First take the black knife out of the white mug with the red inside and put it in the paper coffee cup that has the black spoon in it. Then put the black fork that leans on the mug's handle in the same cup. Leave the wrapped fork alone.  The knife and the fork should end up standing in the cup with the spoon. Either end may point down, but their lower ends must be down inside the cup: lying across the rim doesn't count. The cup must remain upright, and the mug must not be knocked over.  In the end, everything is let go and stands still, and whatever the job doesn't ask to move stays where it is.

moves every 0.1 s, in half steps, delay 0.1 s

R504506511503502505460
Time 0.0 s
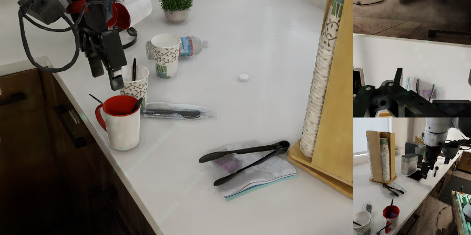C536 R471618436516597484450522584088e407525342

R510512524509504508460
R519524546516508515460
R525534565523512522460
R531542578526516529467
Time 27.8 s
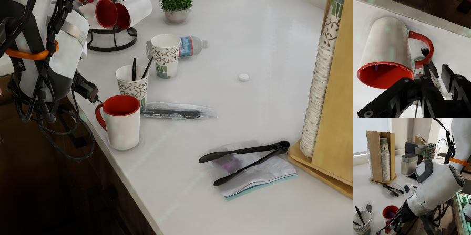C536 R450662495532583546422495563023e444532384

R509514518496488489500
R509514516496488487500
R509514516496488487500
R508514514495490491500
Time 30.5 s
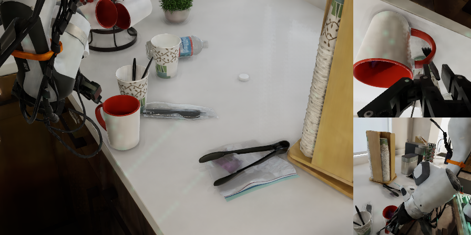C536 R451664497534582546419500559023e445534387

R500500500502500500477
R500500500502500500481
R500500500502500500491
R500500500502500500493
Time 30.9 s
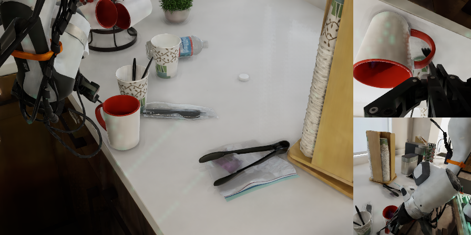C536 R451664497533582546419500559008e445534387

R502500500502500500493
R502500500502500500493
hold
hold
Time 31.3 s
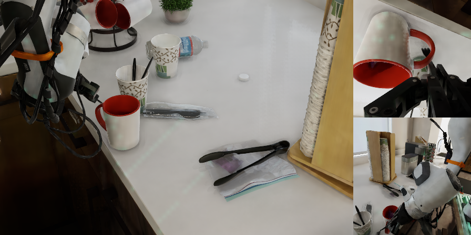C536 R451664497533582546419500559008e445534387

hold
hold
R502486502498498502493
R503474505497498506493
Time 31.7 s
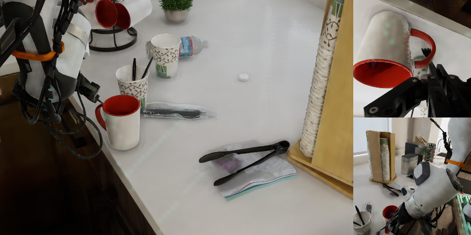C536 R451664497533582547419499559008e445533386

R507448505494498511493
R511428508491498517493
R515414507490502521493
R516426503493502517493
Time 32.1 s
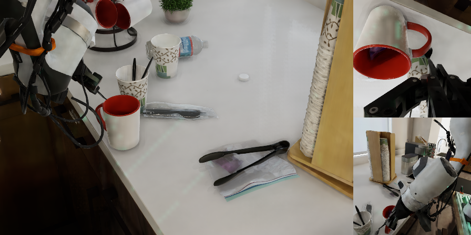C536 R452657499527585545420494560008e444532383

R514430498493504519493
R509448493493504517493
R513444496494510523493
R511456496495508519493
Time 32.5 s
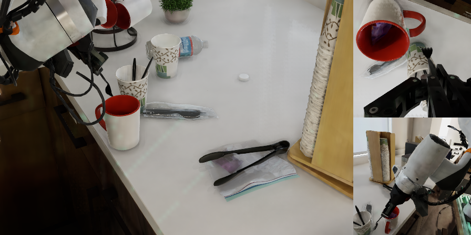C536 R454646501519589542424486563008e439528377

R517442497494514525493
R519432497489520531493
R520416499488524536493
R521408510487526540493
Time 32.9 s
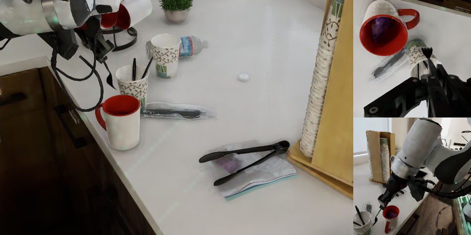C536 R458638501511591540434477571008e435527373

R518410515487526542493
R519432519487526542493
R520452526488528545493
R525476531488532547493
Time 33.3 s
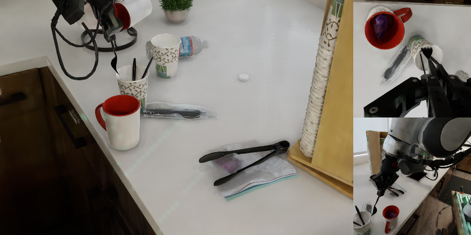C536 R463625501502594534451472582008e433526371

R528492537488536549493
R531508542487538551493
R533516544485538550493
R535522547484538548493
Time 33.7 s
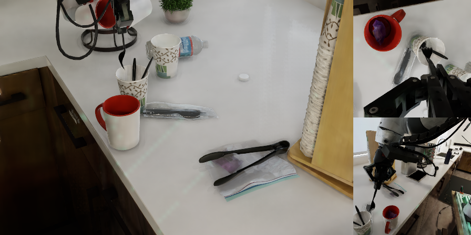C536 R470623503493595530473469591008e441528374

R533522546484534544493
R521520542486524534493
R514520539487520530493
R508518534487518526493
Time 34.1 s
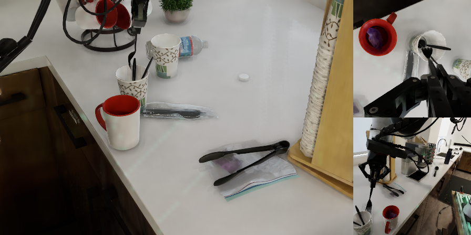C536 R477625507482595527495471596008e452532379

R505516529488516524493
R506514525488514522493
R504514523489510518493
R503516521489510518493
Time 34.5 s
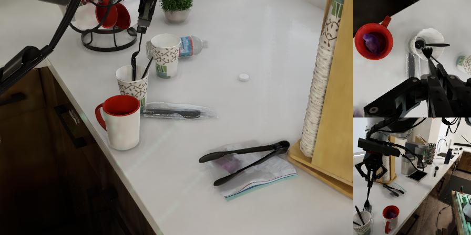C536 R480625510477594526507475597008e457536382

R503516521489510518493
R503518521489510518493
R499516518489506514493
R495516515492502511493
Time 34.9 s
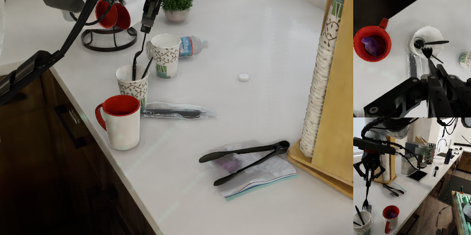C536 R482626511474593525514478596008e459538384

R490516512494498509493
R488514510494496509493
R488514508495496507493
R488512508495496507493
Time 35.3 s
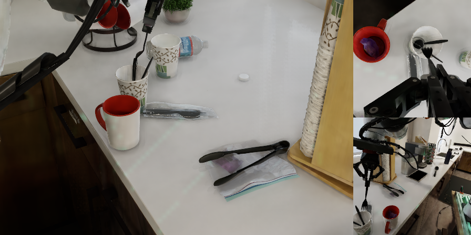C536 R482626512473593525516479597008e461539385

R490512509495498507493
R495508507497498506493
R497504506
hold
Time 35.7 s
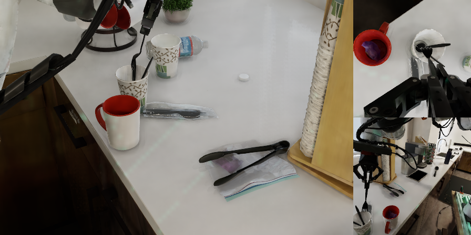C536 R481628513470593522515482597008e462541387

hold
R500496498
R498496498
R499498496
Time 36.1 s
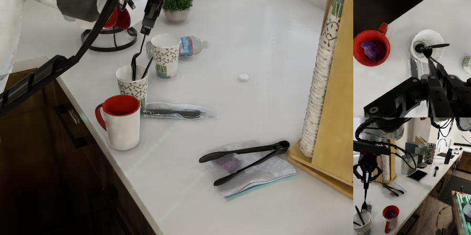C536 R481628513470593522515482597008e462541387

R499498496
R499500496
R499500496
R499500496
R499500496
R499500496
R499500496
R499500496
R499500496
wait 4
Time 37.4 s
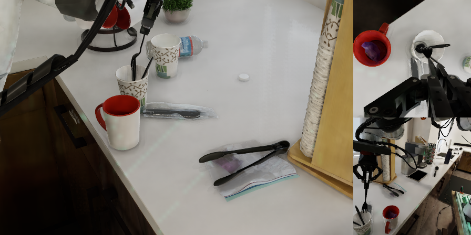C536 R481628513470593522515482597008e462541387

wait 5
R496506501502500498493
R492514501504500499493
R486530500507500497493
R480542501507500495493
R479556505505498495493
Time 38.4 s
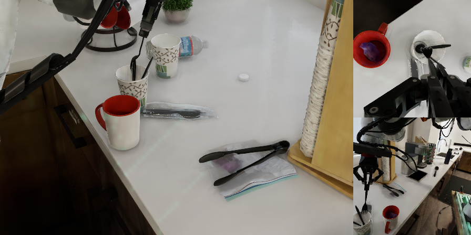C536 R480630513471593523516481597008e462541387

R478566508
R477574516
R479576525
R485566528
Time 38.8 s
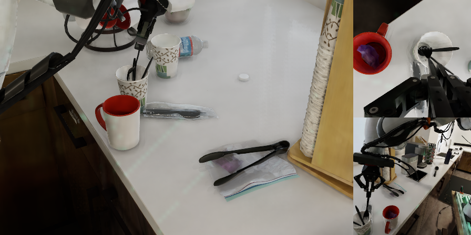C536 R477639512472593524516479597008e462541387

R489560529
R493552527
R493548527
R496538526
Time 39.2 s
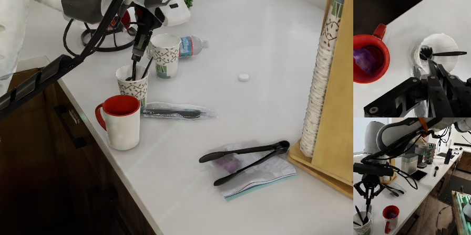C536 R475647514471593525516479597008e463543390

R496534524
R496530524
R496530524
R496530524
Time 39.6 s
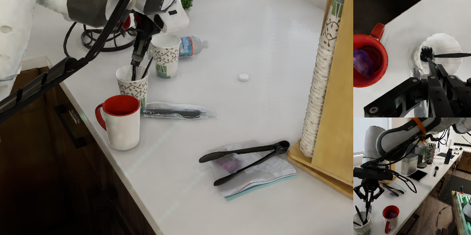C536 R474650515471593525515479597008e464545392

R496526522
R496526522
R496524522
R498522522
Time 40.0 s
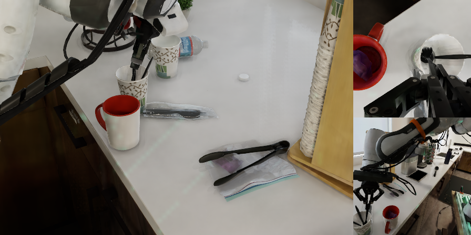C536 R474652515471593525515479597008e464546392

R499518520
R499514520
R499512520
R499512520
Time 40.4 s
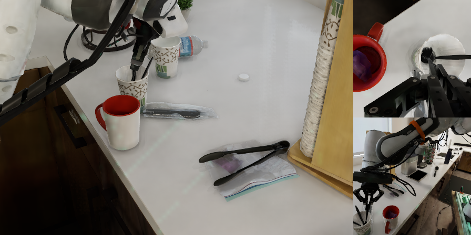C536 R474653516471593525515479597008e465547393

R499512518
R499510518
R501508516
R502504511
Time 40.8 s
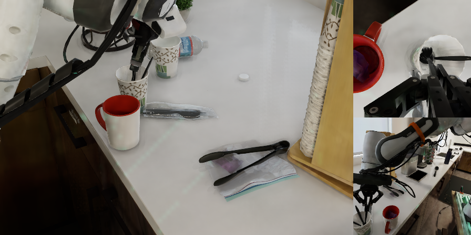C536 R473655517472593524514479597008e465547394

R503500507
hold
hold
R499498496
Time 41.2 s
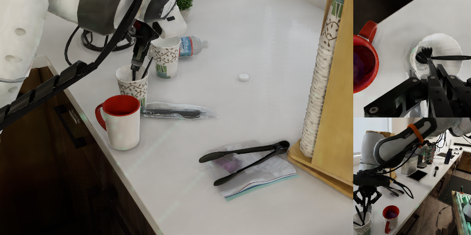C536 R474655519472593525514478597008e466549395

R499498496
R497498495
R497498495
R499498496
R499498494
R499498494
R499498494
R499498494
R499498494
R499498494
R499498494
R499498496
R501498496
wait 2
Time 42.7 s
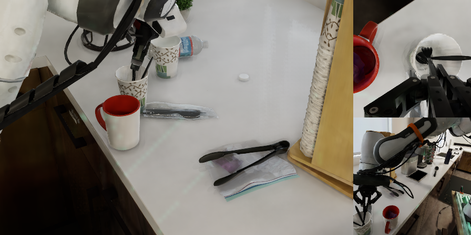C536 R474655518472593524514479597008e465549395

hold
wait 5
R500500500502500500515
R500500500502500500515
R500500500502500500514
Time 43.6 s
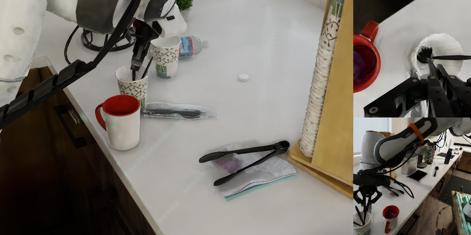C536 R474655518473593524514479597013e465548395

R498500502502500500505
hold
R497500504
R497498504
